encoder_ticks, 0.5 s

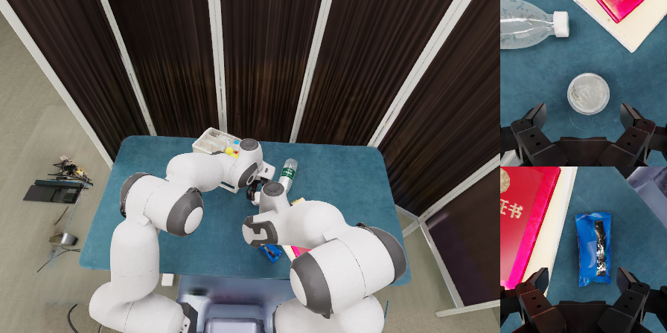R joints 14 -6 6 -162 1 150 109, 317 -137 91, -11 -3 -99, -70 71 5, 78. L joints -15 31 -16 -113 2 144 34, 524 -83 79, -4 -11 -99, -94 33 0, 85. Camera -92 -38 1229, 54 -1 -84, 1 -100 2
2205,1981,2120,200,2064,3756,3288,78,1878,2399,1862,765,2074,3682,2430,85

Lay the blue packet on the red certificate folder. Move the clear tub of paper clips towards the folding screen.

2216,1983,2157,184,2004,3765,3358,78,1879,2397,1861,761,2073,3684,2432,85
